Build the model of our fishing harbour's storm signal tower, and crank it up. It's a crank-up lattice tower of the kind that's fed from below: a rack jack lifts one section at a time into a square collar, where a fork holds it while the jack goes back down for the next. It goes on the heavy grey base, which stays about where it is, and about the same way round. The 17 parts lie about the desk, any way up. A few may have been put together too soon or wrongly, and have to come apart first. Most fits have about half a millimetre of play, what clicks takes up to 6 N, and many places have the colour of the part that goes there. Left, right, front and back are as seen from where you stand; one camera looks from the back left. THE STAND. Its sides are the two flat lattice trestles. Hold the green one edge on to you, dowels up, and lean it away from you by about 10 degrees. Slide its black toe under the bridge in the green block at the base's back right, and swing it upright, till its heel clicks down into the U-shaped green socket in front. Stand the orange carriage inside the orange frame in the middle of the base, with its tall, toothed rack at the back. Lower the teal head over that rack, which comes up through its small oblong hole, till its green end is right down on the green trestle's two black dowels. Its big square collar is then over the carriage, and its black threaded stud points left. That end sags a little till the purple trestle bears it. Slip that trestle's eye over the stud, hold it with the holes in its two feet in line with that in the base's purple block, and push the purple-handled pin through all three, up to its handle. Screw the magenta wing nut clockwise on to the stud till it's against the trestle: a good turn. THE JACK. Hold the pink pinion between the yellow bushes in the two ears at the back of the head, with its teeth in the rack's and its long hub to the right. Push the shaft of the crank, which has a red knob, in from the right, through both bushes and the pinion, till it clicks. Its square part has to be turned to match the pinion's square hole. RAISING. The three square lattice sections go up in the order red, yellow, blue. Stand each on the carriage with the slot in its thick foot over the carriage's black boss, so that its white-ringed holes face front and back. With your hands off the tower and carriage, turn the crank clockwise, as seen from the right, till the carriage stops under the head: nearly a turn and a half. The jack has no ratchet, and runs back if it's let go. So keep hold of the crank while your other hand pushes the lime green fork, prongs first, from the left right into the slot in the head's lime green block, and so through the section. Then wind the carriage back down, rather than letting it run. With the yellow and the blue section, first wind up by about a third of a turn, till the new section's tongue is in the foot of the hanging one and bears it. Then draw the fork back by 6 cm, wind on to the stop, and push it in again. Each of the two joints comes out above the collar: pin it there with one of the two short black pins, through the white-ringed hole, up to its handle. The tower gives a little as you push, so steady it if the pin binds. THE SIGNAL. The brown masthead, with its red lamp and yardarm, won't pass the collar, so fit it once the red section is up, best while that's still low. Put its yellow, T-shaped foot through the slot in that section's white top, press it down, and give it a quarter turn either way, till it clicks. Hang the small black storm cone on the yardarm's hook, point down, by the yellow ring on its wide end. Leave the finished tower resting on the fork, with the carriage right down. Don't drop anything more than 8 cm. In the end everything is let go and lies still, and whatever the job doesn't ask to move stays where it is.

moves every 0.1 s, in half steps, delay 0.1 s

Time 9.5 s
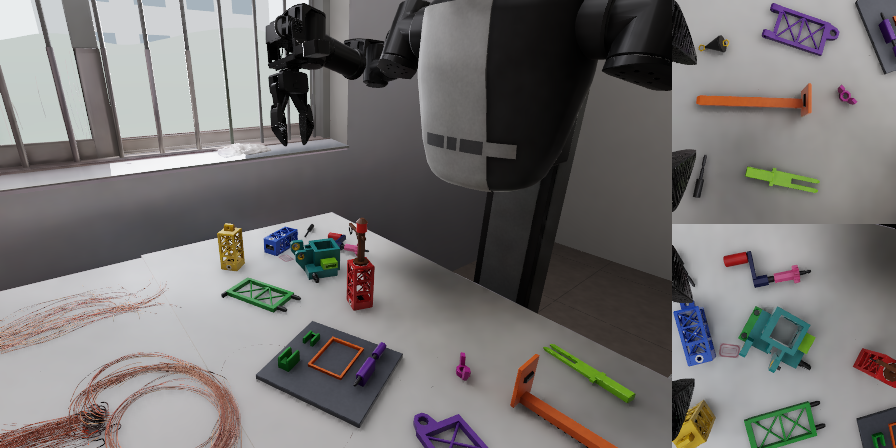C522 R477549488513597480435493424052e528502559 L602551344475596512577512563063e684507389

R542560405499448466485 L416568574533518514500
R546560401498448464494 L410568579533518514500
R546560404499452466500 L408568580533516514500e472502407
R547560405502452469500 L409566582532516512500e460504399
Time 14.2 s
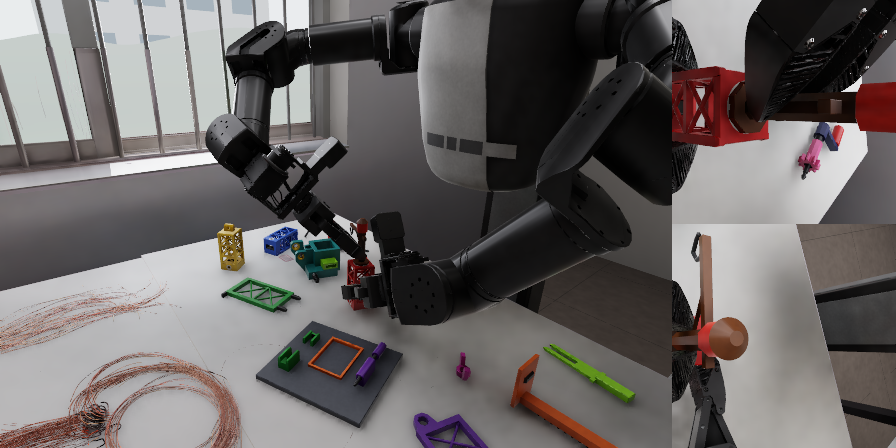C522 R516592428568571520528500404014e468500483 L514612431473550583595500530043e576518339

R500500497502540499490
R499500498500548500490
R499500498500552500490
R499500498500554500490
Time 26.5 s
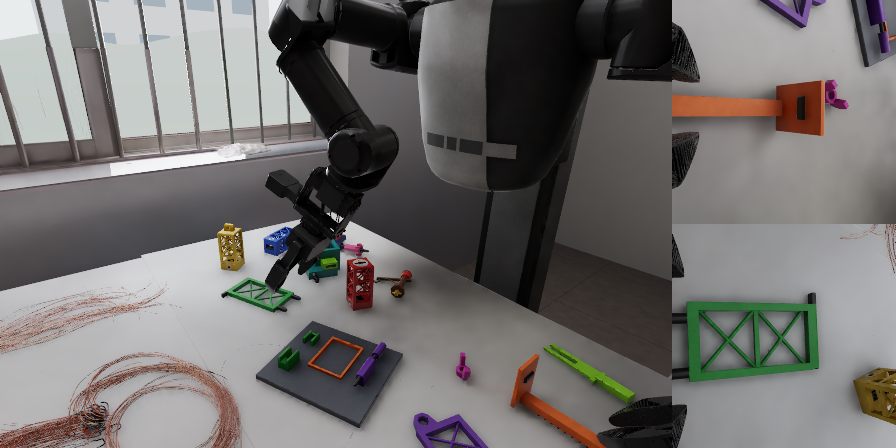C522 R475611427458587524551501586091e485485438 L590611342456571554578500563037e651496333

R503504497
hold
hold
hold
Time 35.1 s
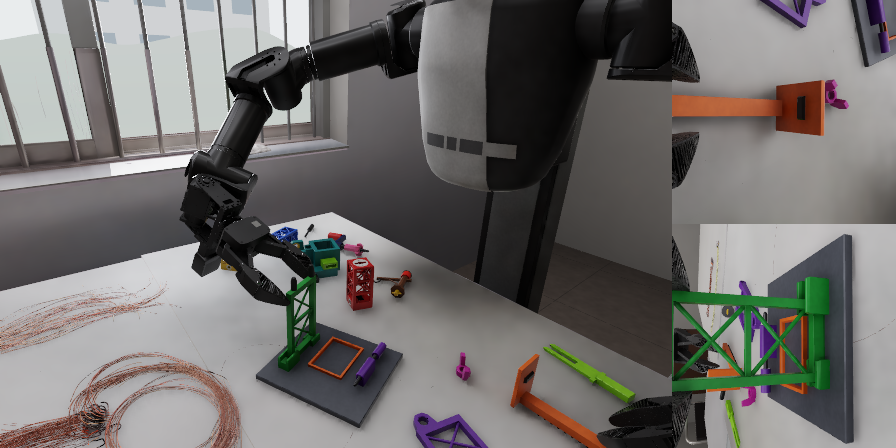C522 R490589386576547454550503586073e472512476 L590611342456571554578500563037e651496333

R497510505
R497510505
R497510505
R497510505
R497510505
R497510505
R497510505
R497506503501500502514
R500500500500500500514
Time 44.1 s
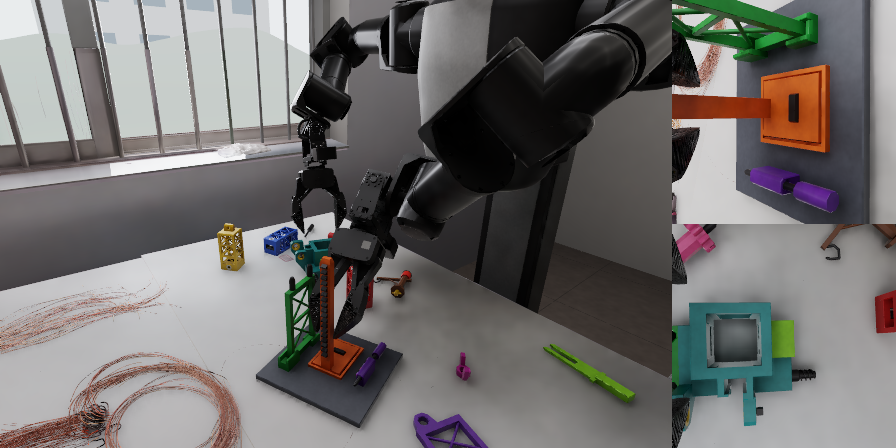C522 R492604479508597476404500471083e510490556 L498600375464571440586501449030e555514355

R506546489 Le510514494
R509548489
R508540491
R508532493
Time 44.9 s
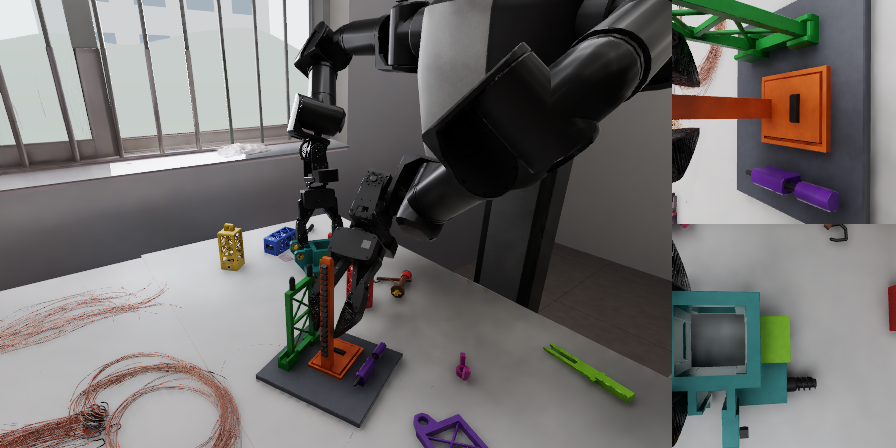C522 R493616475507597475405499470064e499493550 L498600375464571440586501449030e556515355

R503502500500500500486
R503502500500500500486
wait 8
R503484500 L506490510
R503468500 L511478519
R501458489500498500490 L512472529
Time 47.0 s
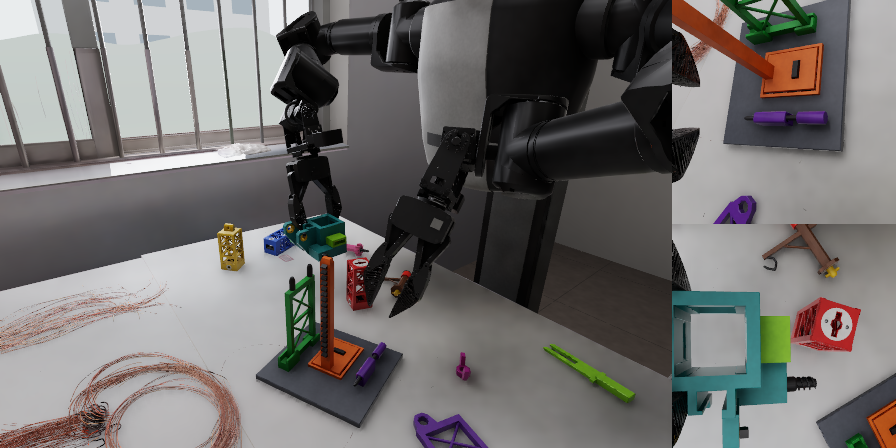C522 R494589450519596480420504440064e484488536 L521585369458588478583527451030e597501326

R497420384495470504490 L582452405551462519500
R504420383495472504490 L556464412553454518500
R504420383494474505490 L531474420554452514500
R508422381493476504490 L495492427553456506500
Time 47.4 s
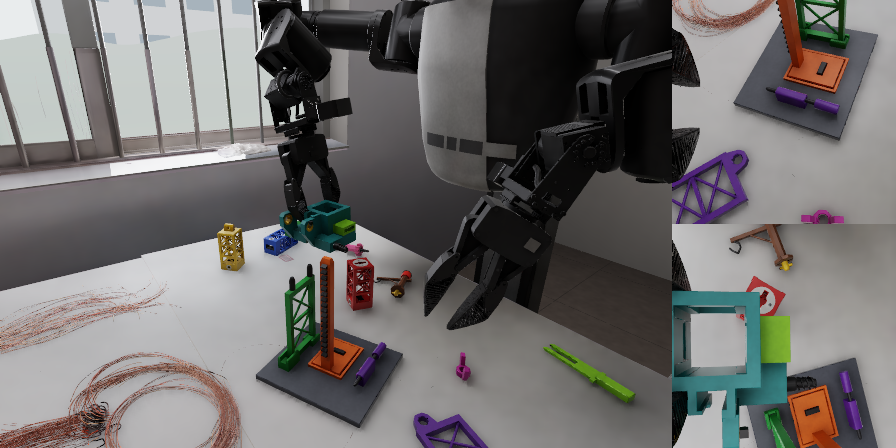C522 R495573428522596483434502425064e471480514 L536579355452588502587548489030e642493328

R512426380493478504490e482450391 L468504433552460502500
R514436382495482504490e489454387 L453512446544472496500
R513444385497484503490 L449518454536480490500
R513468399500490503490 L455514467526488490500
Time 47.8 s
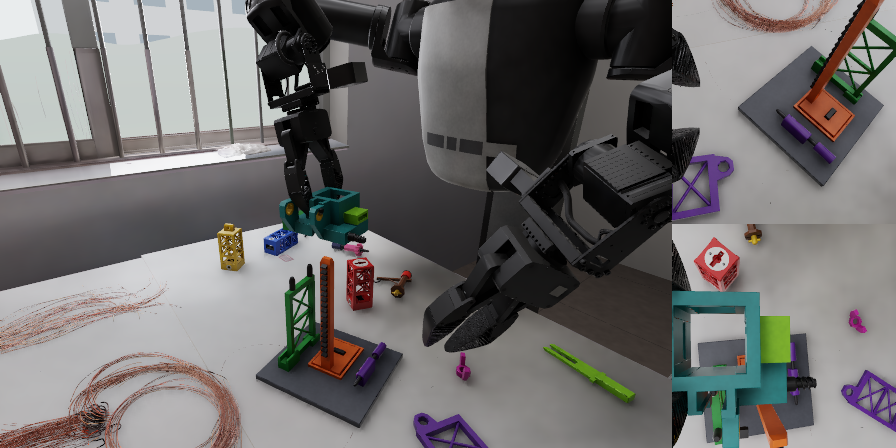C522 R498560404523596484446499416064e468472492 L531581344450584522586543529030e643491329

R510490414501494504490 L469510477518492493500
R508506442503496503490 L486506491509496498500
R505510461503496500490 L495502497
R503506479
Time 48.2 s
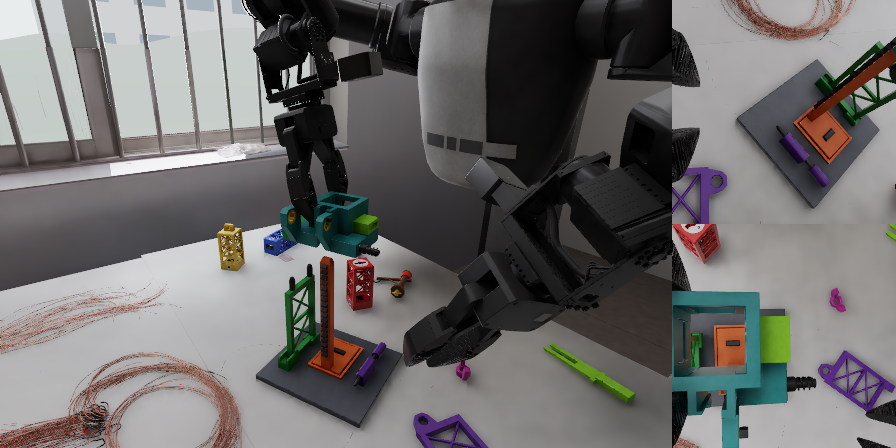C522 R499558389522597486450499413064e469470475 L526582340452583529586536537030e635491325

R502502493
hold
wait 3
R500508500
R498514501
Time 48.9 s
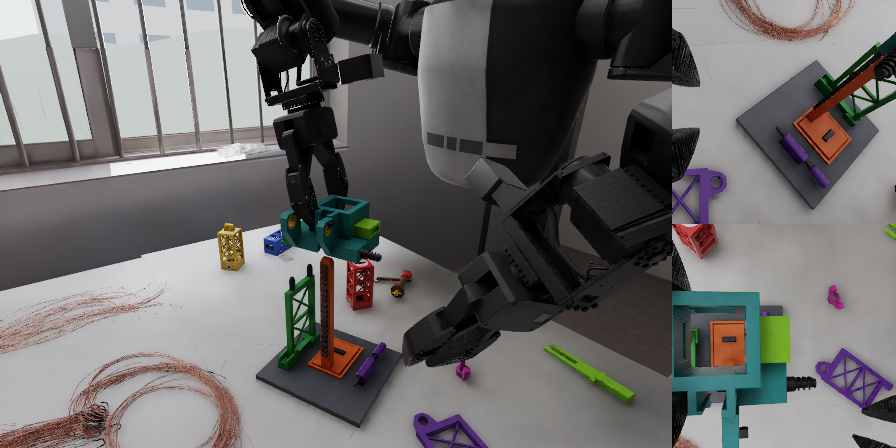C522 R500559388522597487450499413064e469470473 L526582340452583529585536537030e635491325

R497518500
R497516500
R499516498
R499516498
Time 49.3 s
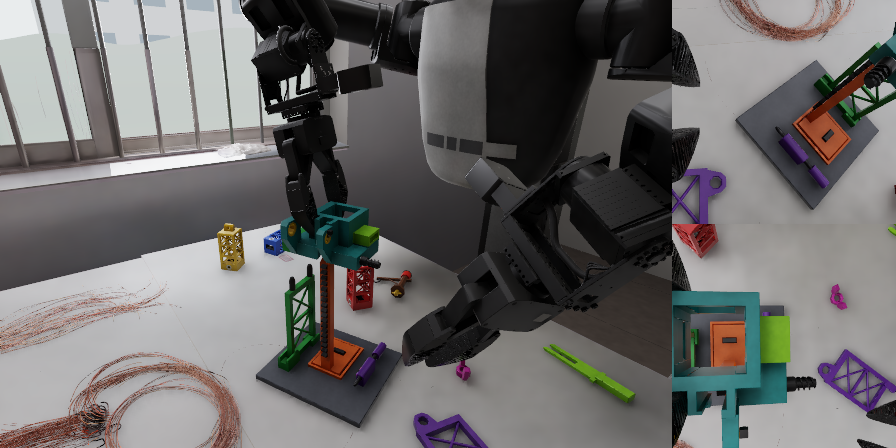C522 R499562388522597487450500413064e469472472 L526582340452583529585536537030e635491325

R499520498
R499524498
R502532499
R500536500
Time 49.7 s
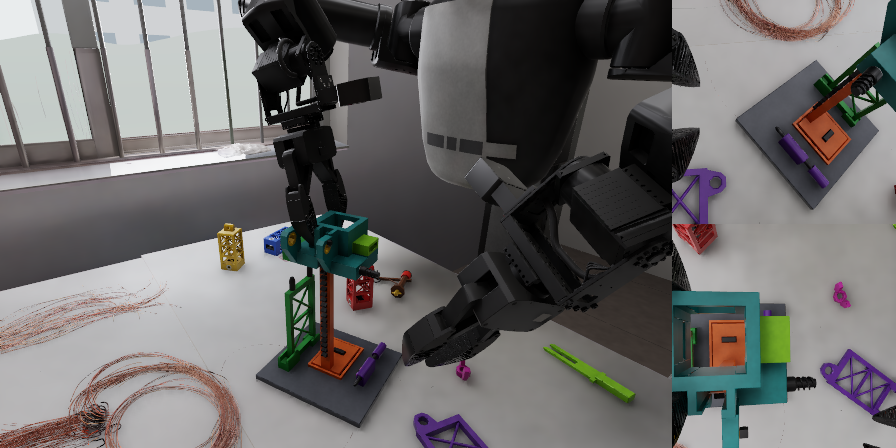C522 R499566388522597487450499413064e469474472 L526582340452583529585536537030e635491325

R500534500
R500530500
R500518500
R500506500
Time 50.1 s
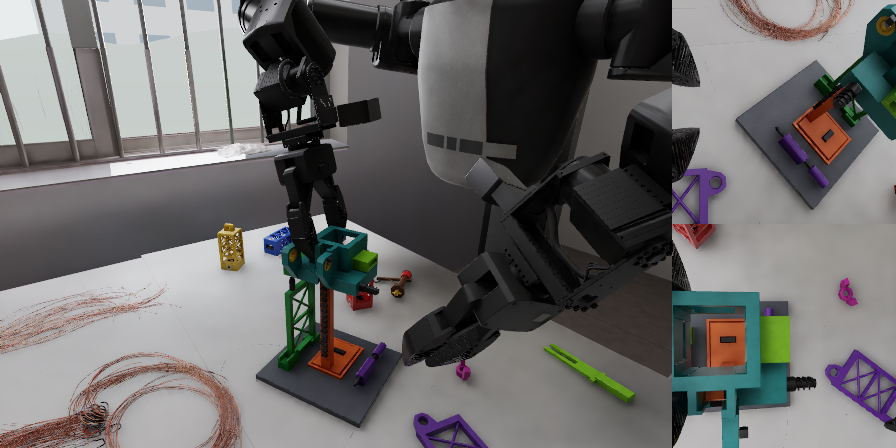C522 R499572388522597487450500413064e468477471 L526582340452583529585536537030e635491325

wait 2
R499504498
R499508498
R500510500
R500510500
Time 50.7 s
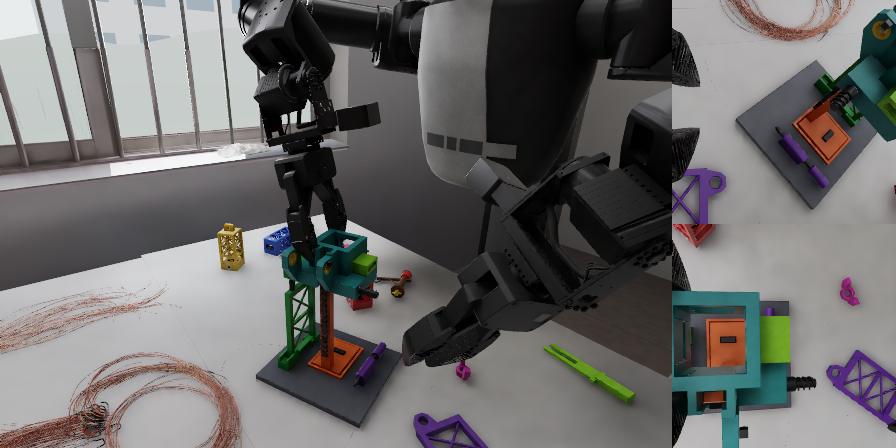C522 R499573388522597487450500413064e468478471 L526582340452583529585536537030e635491325

R500510497
R499510498
R500510500
R500510500
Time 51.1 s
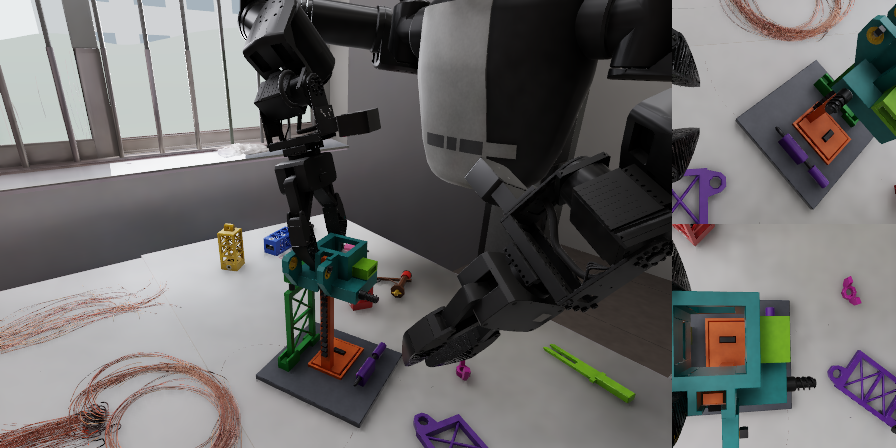C522 R499575388522597487451500413064e468479470 L526582340452583529585536537030e635491325

R500512500
R500512500
R500510500
R500510500
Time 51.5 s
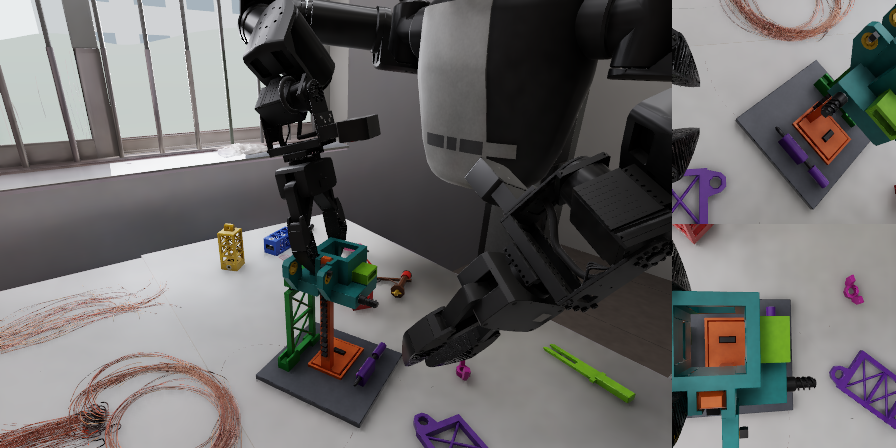C522 R499577388522597487450499413064e468480470 L526582340452583529585536537030e635491325

R500510500
R500510500
R500510500
R500510500
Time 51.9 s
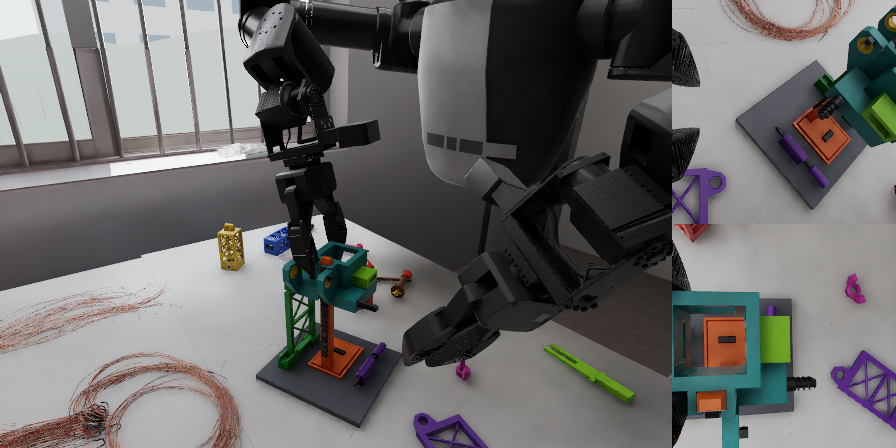C522 R499579388522597487451499413064e468481470 L526582340452583529585536537030e635491325

R498508501
R500500500
hold
hold
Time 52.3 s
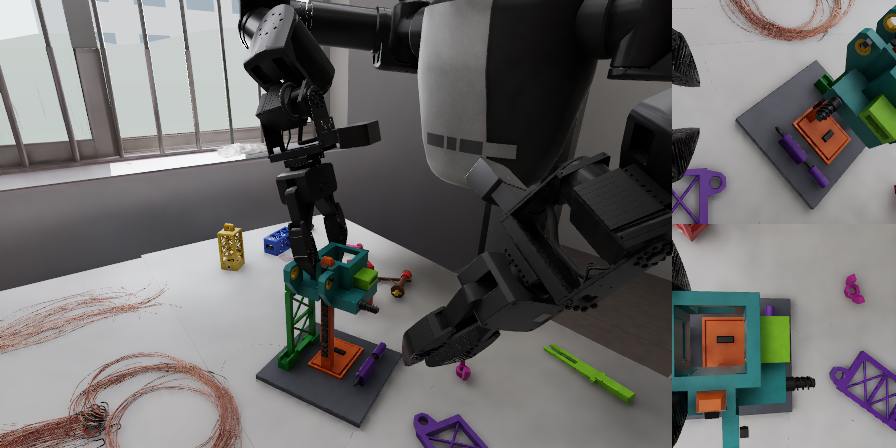C522 R500579387523596487451499413064e468481470 L526582340452583529585536537030e635491325

hold
hold
R500500500500500500514
R500500500500500500514
R500500500500500500512
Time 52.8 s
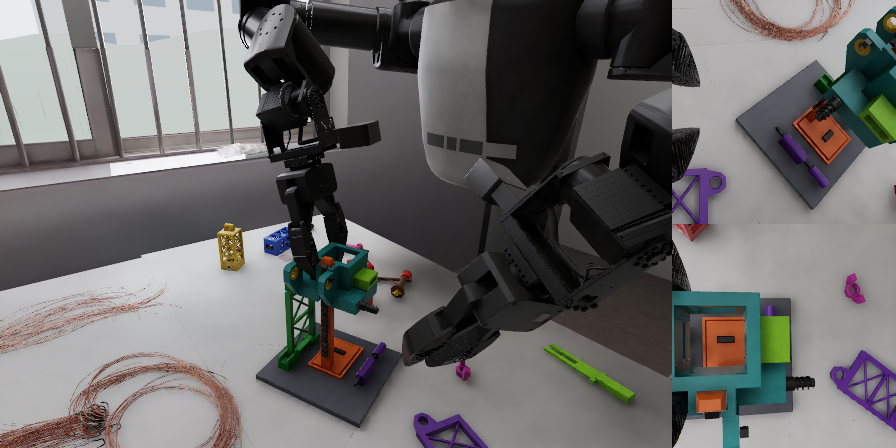C522 R500579387522597487451499413068e468481470 L526582340452583529585536537030e635491325

R500500500500500500506
R497484503 L507516505495500491540
R493468504 L512530508491500481540
R488458505496500498500 L521550521485500471540
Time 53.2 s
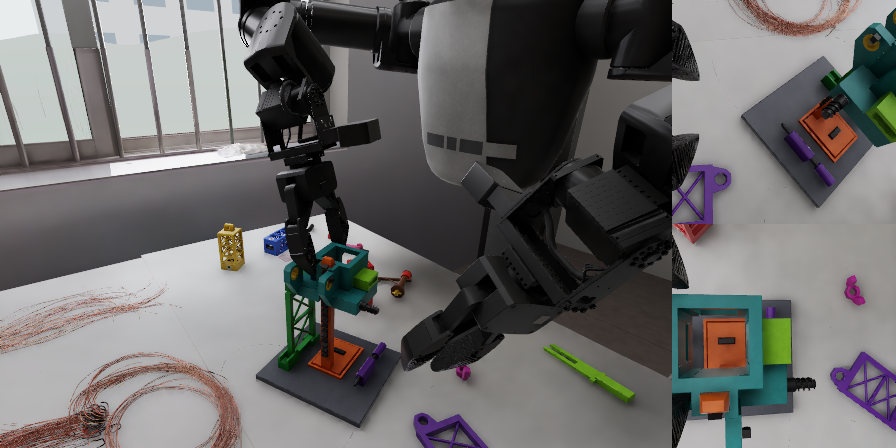C522 R499578388522597487451500413077e468480471 L527585340456586527587533537049e633491325

R490458506493500498500 L527566522478500463533
R495466528478510490460 L535574534477500459522
R501472547461518483460 L539578535476498457512
R510488584452534478460 L537566537481496463500
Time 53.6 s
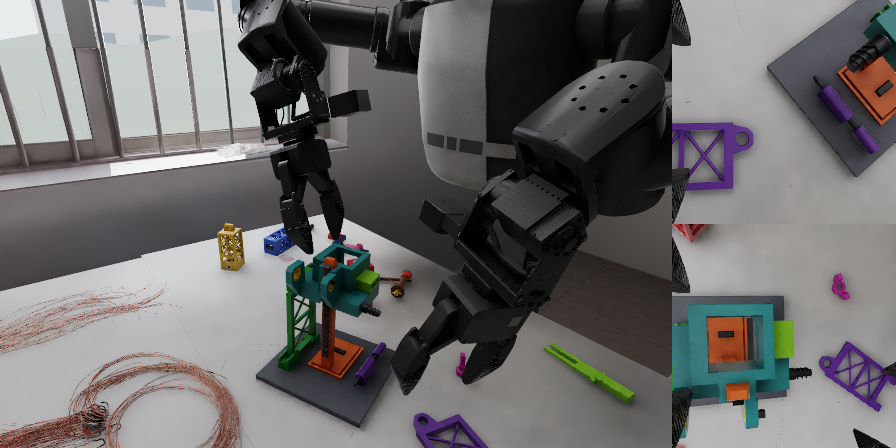C522 R497570391525593474446491416062e468480486 L533599342480597511592515537090e618492322

R523494602445542474477 L530554532482496470500
R537504603448550471490 L518538521487498479500
R541514592454554471500 L510526518492498488500
R551530559461554470500 L505510503496496495500
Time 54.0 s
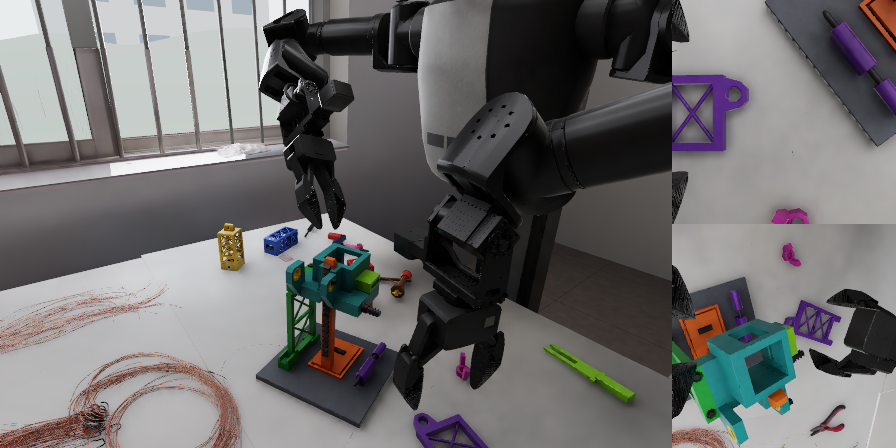C522 R500567407523569431421472446031e479490529 L539609348499600500592501538092e601496323

R550548533468554469500 L501502504
R563566490472550471500
R546558486489530481500
R560566469489528481500
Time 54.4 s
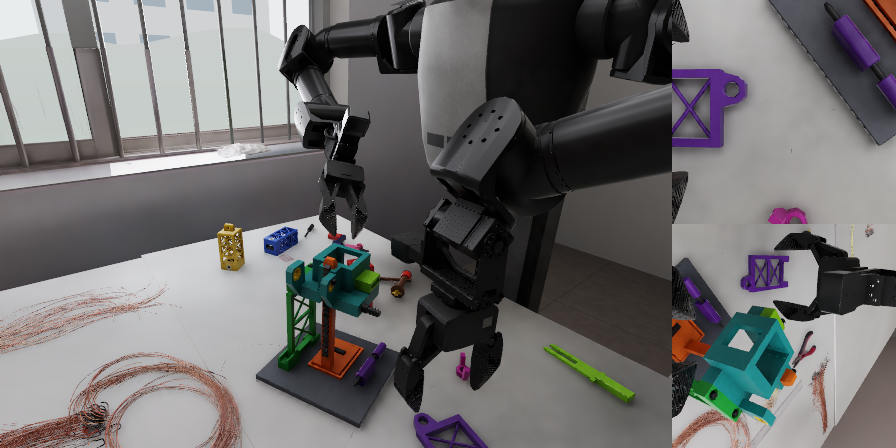C522 R508575409503547412403479485031e485498535 L539610348500600499592500539092e599497323

R550574435481546482500
R583602425486544478500
R580600427491542481500
R570596434494546484500
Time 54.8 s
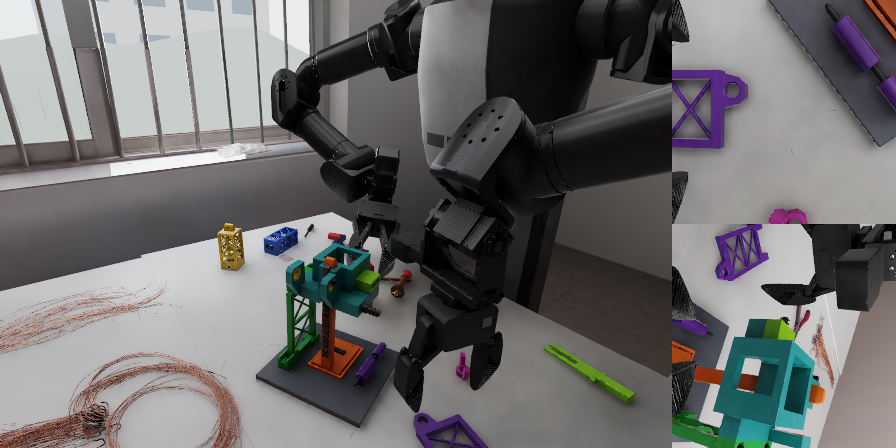C522 R518590396479537409402490519031e480522510 L539610348500600499592500540092e599497323

R549588468495542486500
R534582499497534487500
R511566519502524493500
R506544519502514496500
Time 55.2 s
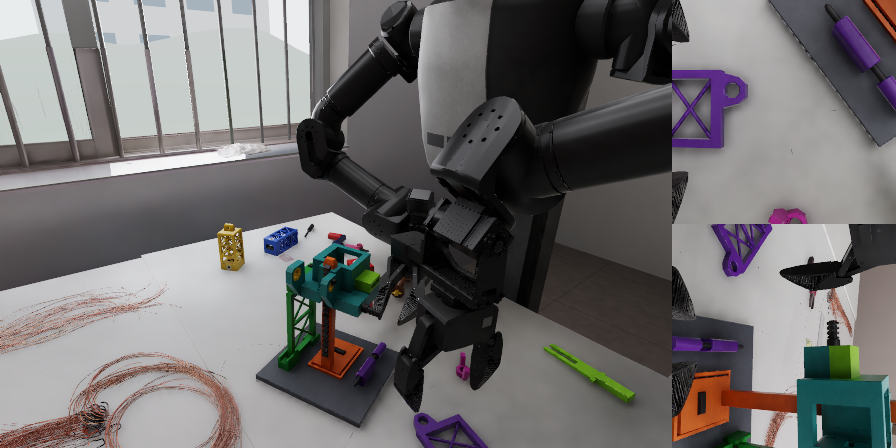C522 R526605390459536416410499543031e494544495 L539610348500600499592500540092e599497323

R499518508500508497500
R500506503
hold
hold
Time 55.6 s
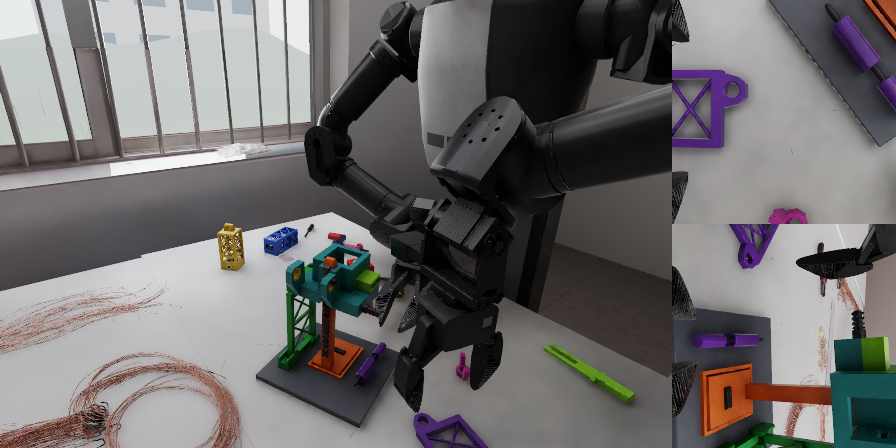C522 R526610392455538419413500549031e499548495 L539610348500600499592500540092e599498324

hold
R490508485 L502518499
R483514472 L502536499
R477516464 L502548499499502498500
R476516460 L503550500
R477514464 L503544500
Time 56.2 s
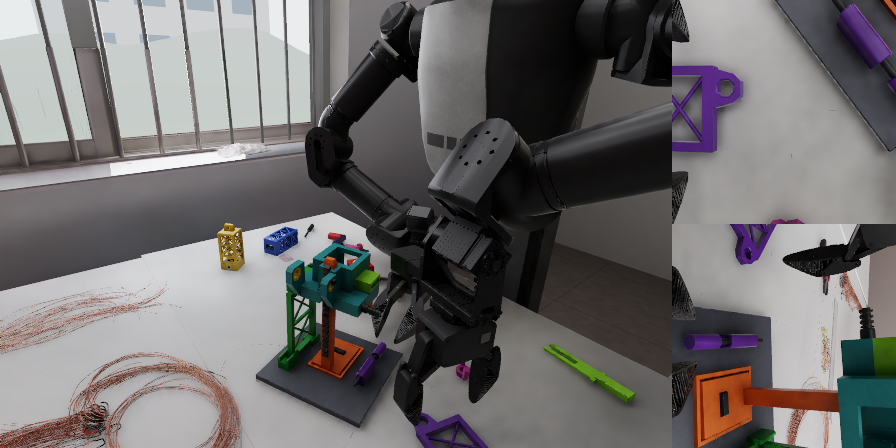C522 R524613388455539420413501549031e500548493 L539615348500600499592500540092e598500324

R481510472 L502536499
R488504486498502501469 L497520500500500500468
R495500494498502501469 L498506501500500500468
R499500498500500500478 L497500500498502501473
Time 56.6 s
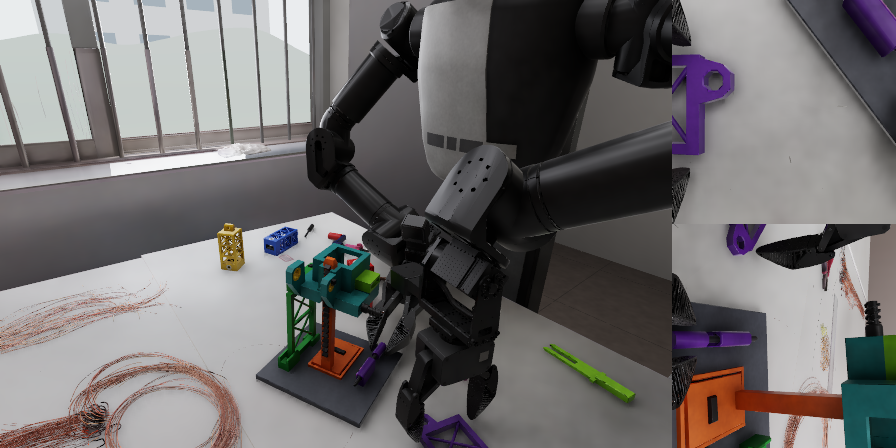C522 R521615383454538420413500550018e501549490 L540622348501600498592500540080e597504325

R497500500500500500488 L497500500500502500488
R499500498500500500488 L498500501500500500488
R499500498500500500488 L497500500500500500488
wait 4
R502500506 L500484500
R505500512 L500468500
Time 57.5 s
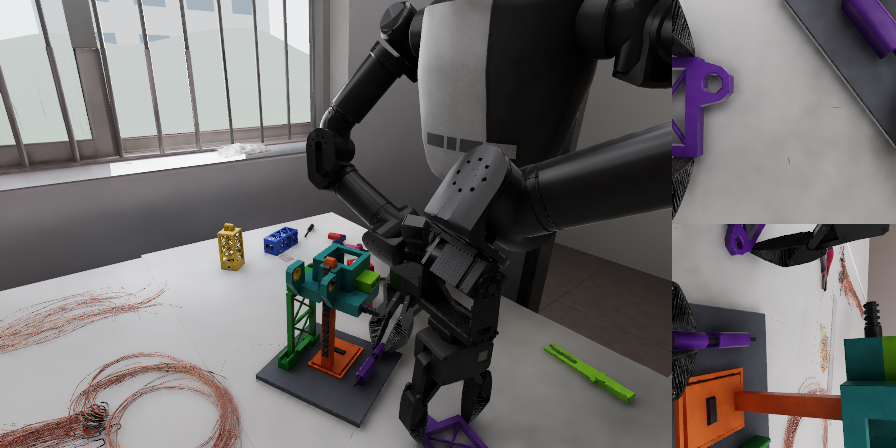C522 R521615383454538420413501550013e501549490 L539622348501600498592500539073e597504325

R509500516 L502456499504500505490
R510500518 L502454499508498509490
R515500527 L507440505524492524490
R519500534 L511428512537486539490
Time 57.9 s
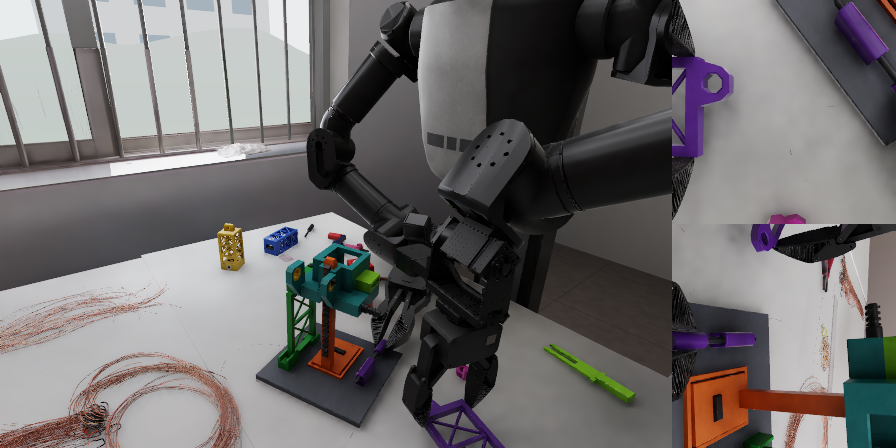C522 R522615385454538420413500550013e501549491 L540613349495600505592503539073e606500324

R521502540 L519416507544474547490
R521502540 L520408517549468553490
R523502538 L513416521550464554490
R522504537 L508428522552464550490
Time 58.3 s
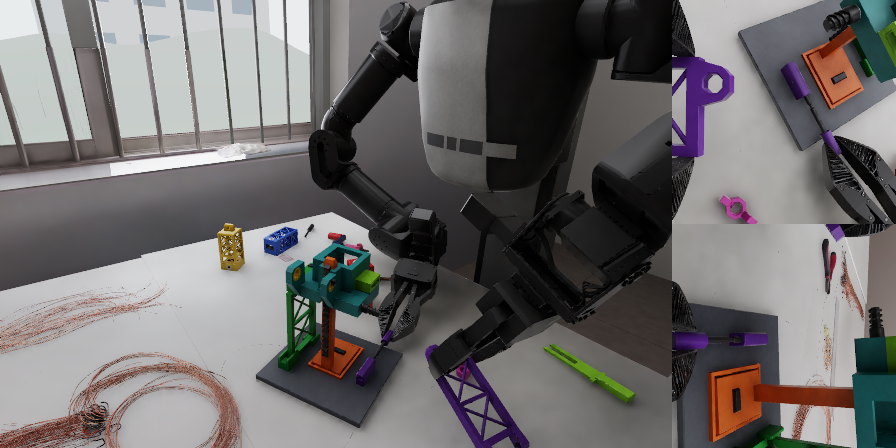C522 R526615392454537420413500550013e502549495 L541595355457584533580518557073e639495327

R522504537e515504535 L487452525554470546490
R521504540e517504538 L470474526556474546490
R520502535 L452496534557482544490
R518500530 L445514540555488539490
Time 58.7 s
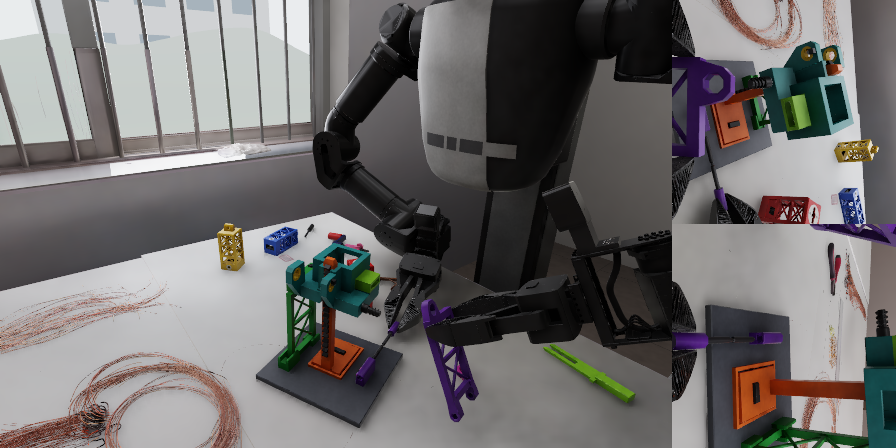C522 R530615399454538420413500550013e504550500 L534582361423543548559517579073e645498331

R513498518 L442526543547492533490
R508502509 L447532543539494527490
R504498502e510502515 L460528533526496517490
R504500502e510502518 L471522525516498512490
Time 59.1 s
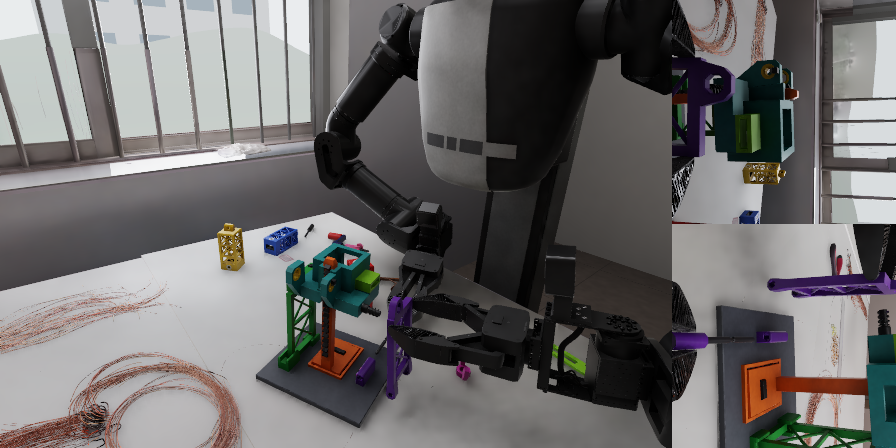C522 R531615401454538420413500550013e505550502 L522584368414507550551503586073e624518330

R501500504 L485512510508498506490
L497508505
hold
hold
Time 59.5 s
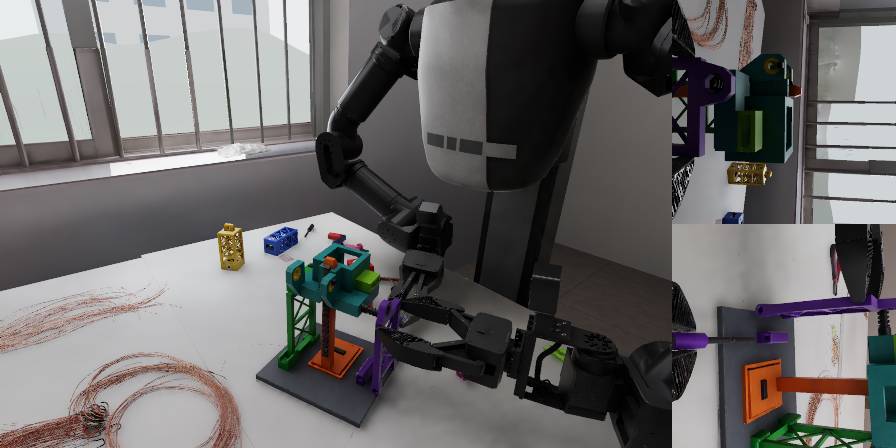C522 R531615402454538420413500550013e506550504 L519587370413501550550500587073e618525333

hold
hold
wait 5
L501506502503502500490
L501512502
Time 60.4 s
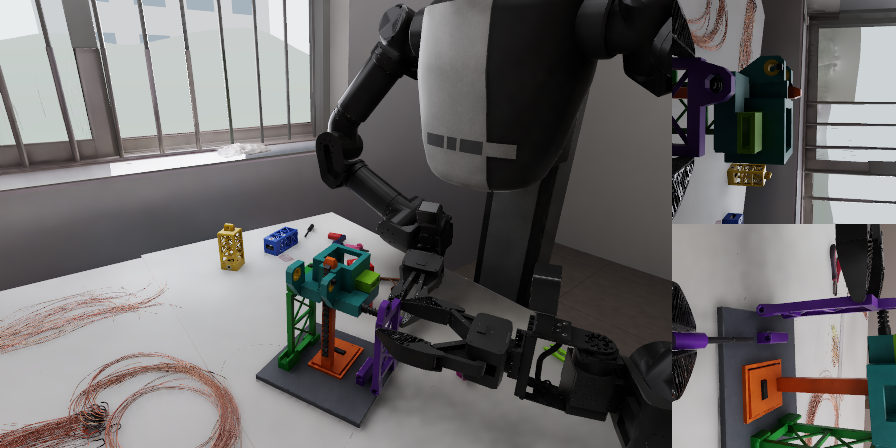C522 R531615402454538420413501550013e506550504 L519586370413500550550500587073e618525333

L498510504
L498504504
hold
hold
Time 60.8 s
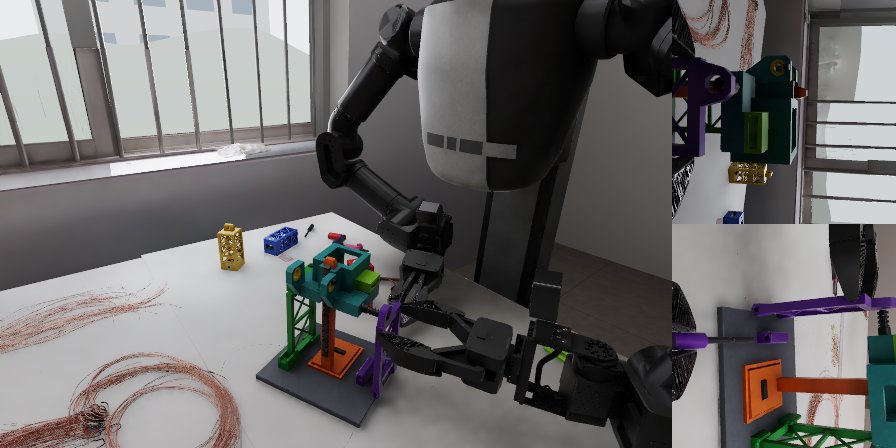C522 R531615402454538420413501550013e506550504 L519588370414500550550499586073e618527334

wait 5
L496498501
L493498504
L488498505
L488498505
L490498506
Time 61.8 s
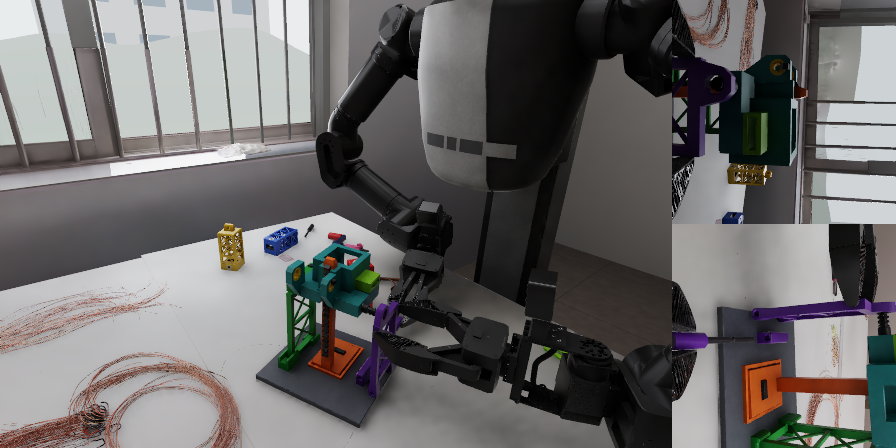C522 R531615402454538420413501550013e506550504 L518588370414500550550499586073e617527334

L490498506
L490498506
L490498506
L490498506
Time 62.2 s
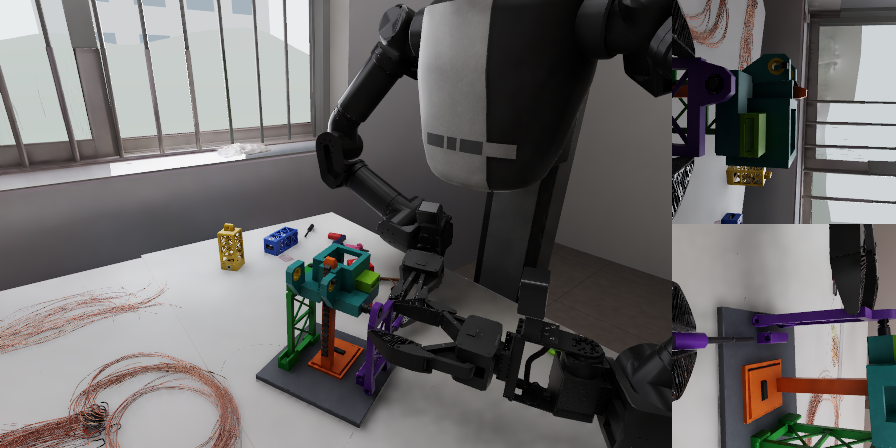C522 R531615402454538420413501550013e506550504 L516588371414500550550499586073e616527334

L490498506
L488498508
L490496506
L490496506
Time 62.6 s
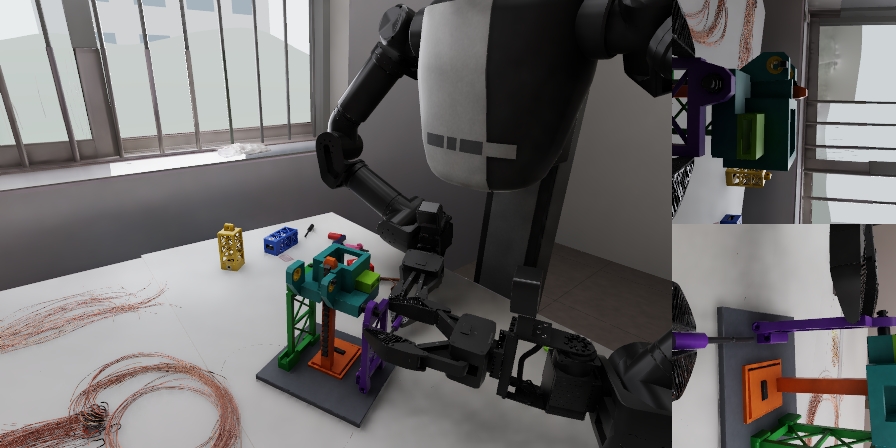C522 R531615402454538420413501550013e506550504 L515588372414500550550499586073e615528334

L488494505
L488494505
L488494505
L493494504
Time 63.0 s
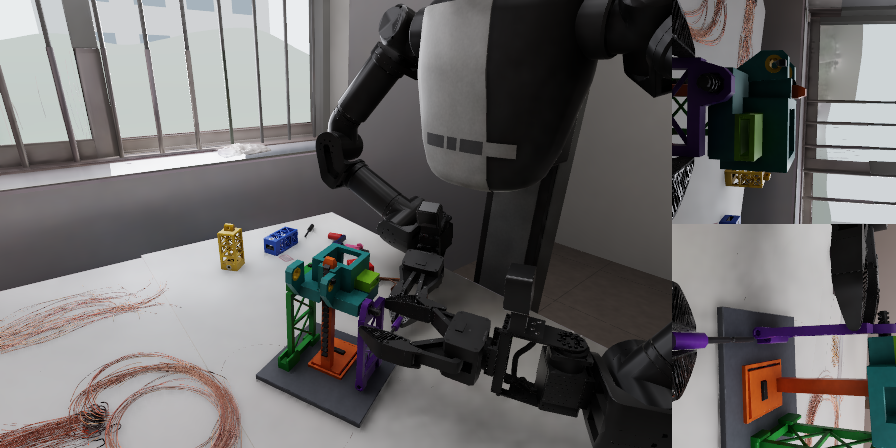C522 R531615402454538420413501550013e506550504 L513588373414500551551499586073e615528334

L496494501
L497496500
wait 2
L497496500
L496494501503500500490
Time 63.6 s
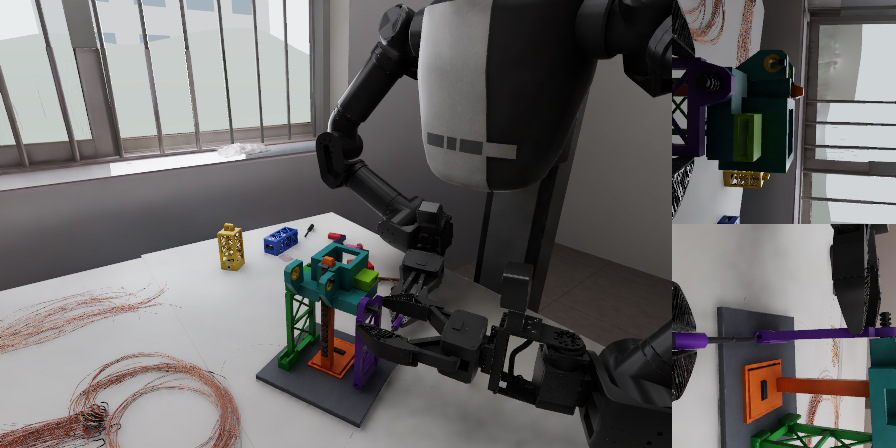C522 R531615402454538420413501550013e506550504 L512587374414500551551499586073e614528334

L497496500
hold
hold
hold
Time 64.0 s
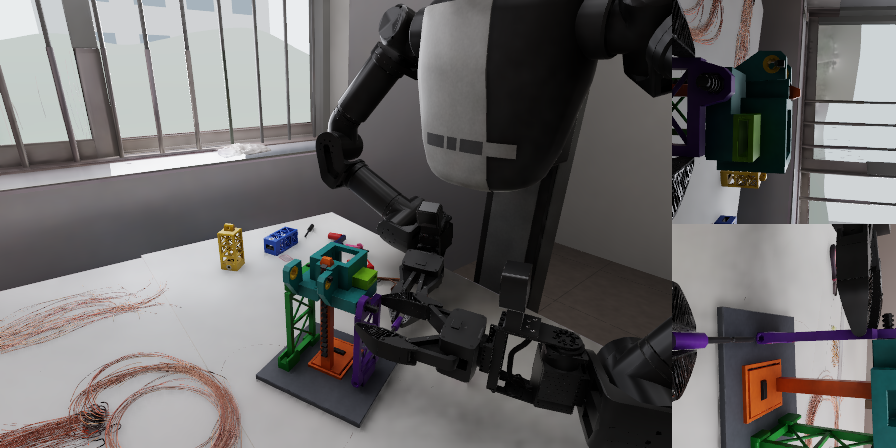C522 R531615402454538420413501550013e506550504 L512587374414500551551498586073e614527334

R499500496
R498498494
R496496490497498500490
R495494488
R492498491
R492498491
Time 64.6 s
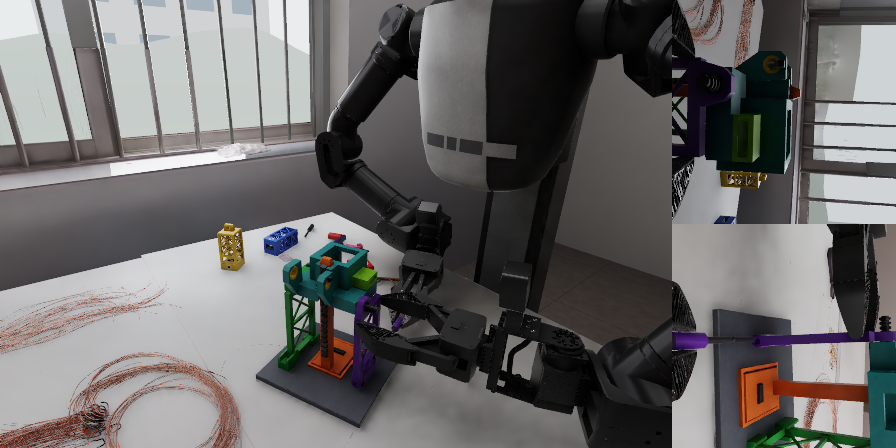C522 R531615400455537419413501549013e506550504 L512587374414500551551498586073e614527334

R494500490
R494498487e505502503
R492500488e504502505
R495500491
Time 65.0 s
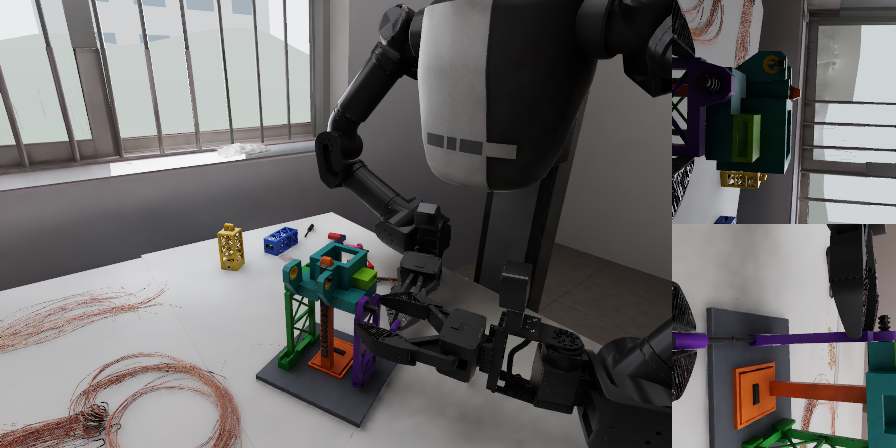C522 R530615399455537419413501549013e506550504 L512587374414499551551498586073e614527334

R495500491
R495500491
R495500488
R495500488
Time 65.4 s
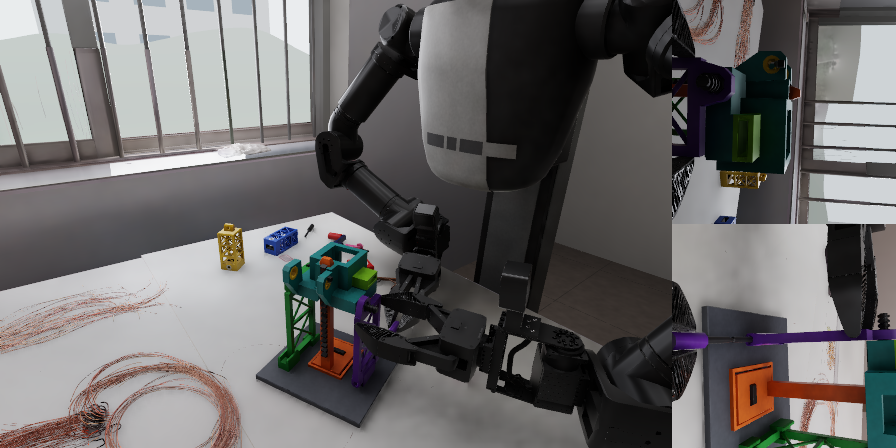C522 R529615397455537419413501549013e506550503 L512587374414499551551498586073e614527334

R492500488
R494500490
R494500490
R495500488
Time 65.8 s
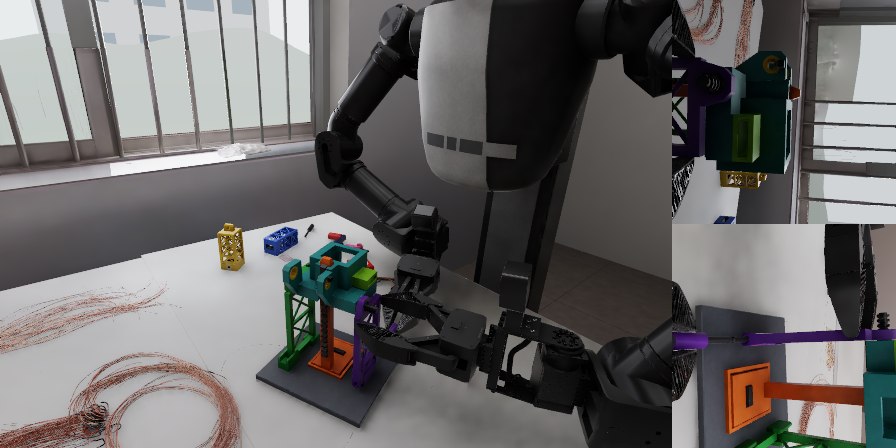C522 R528615396455537419413501549013e506550502 L512587374414499551551498586073e614527334

R495500488
R494500490
R494500490
R494500490
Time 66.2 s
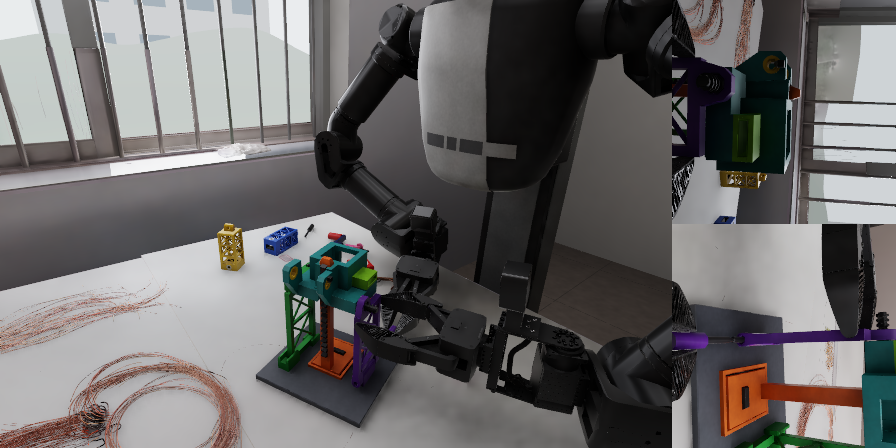C522 R527615394455537419413501549013e506550502 L512587374414499551551498586073e614527334

R494500490
R494500490
R494500487
R494500487
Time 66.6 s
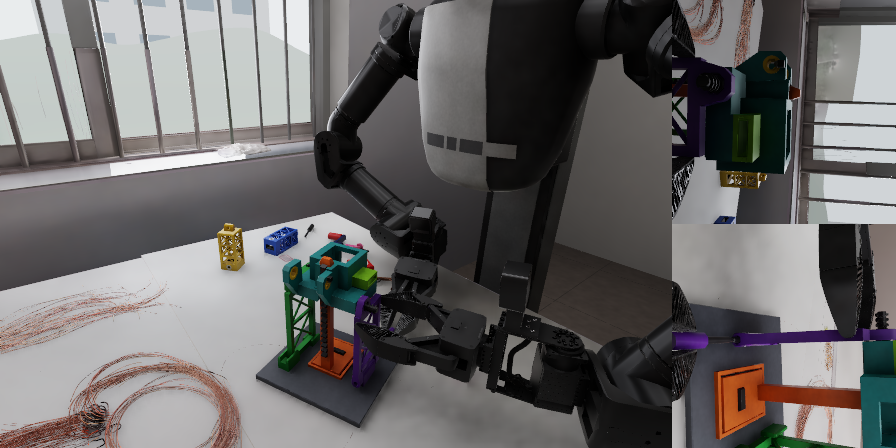C522 R526615392455537419413501549013e506550501 L512587374414499551551498586073e614527334

R494500490
R495500491
R494500490
R494500487
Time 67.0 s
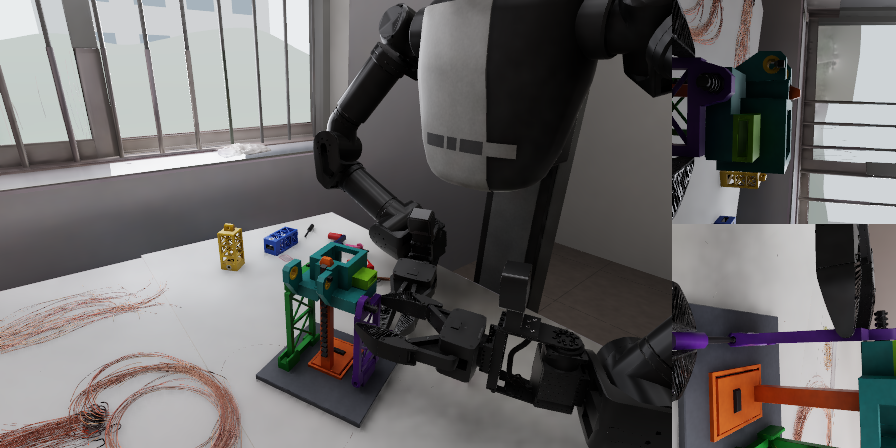C522 R525615391455537419413501549013e505551500 L512587374414499551551498586073e614527334

R494500487
R495500488
R494500490
R494500490
